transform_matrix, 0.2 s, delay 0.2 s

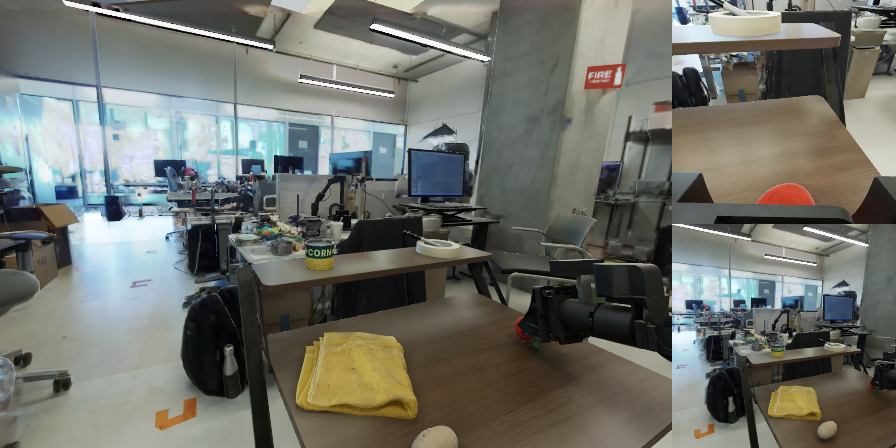R 708 -127 35, 94 -17 -28, -17 -98 0, 41. Camera 361 471 342, 90 -40 -18, -40 -92 3
matrix: 0.280 -0.174 0.944 0.708 -0.051 -0.985 -0.167 -0.127 0.959 -0.001 -0.285 0.035; gripper: 0.041

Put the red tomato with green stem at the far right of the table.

matrix: 0.181 -0.156 0.971 0.728 -0.033 -0.988 -0.153 -0.120 0.983 -0.004 -0.184 0.035; gripper: 0.037
